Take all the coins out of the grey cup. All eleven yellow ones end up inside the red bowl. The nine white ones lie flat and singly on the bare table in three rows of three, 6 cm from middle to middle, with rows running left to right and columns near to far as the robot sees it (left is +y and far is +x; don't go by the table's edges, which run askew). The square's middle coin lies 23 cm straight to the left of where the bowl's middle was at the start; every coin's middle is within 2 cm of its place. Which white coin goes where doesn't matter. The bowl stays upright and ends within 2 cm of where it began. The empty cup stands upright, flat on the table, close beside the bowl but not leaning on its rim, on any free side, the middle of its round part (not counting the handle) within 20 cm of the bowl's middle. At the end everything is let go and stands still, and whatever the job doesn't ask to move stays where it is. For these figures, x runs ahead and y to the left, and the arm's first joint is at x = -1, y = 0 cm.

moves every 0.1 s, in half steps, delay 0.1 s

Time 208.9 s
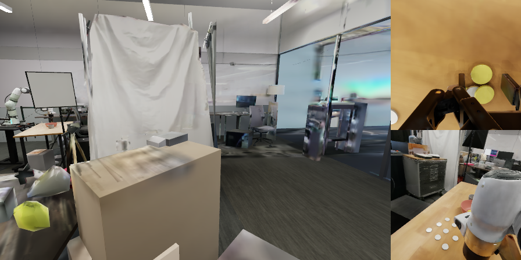C512 R000647999500600500443500582046e000493999

R493512496
R492510497
R493506498
R493502498
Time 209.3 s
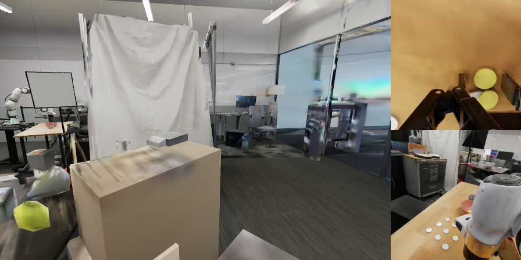C512 R000649999500600500443501582046e000495999

R493500498
R493500498
R493500498
R493500498
R493500498
R493500498
R494498500
R497498500
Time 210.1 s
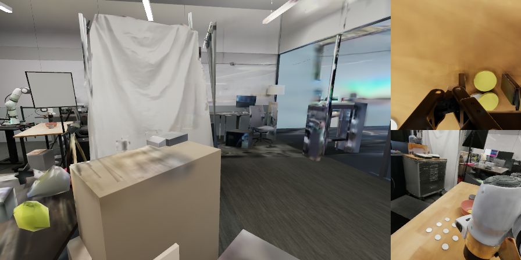C512 R000649999500600500443501582046e000495999

hold
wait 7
R499498499500498500460
R499498499500498500460
R499496499500498500460
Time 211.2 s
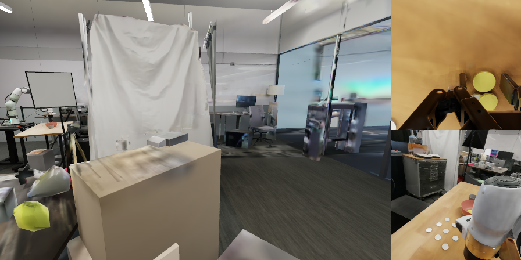C512 R000649999500600500443500582039e000495999

R499498496500498500466
R500476494500500500474
R502452493500502500474
R516426476500524500474
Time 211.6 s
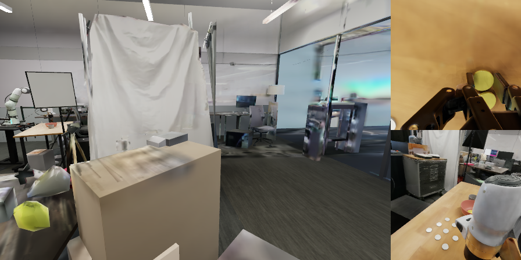C512 R000648999501600500443500582027e000494999

R525408457499544501490
R535406439497566503490
R541414427497578503490
R534434437498572504490
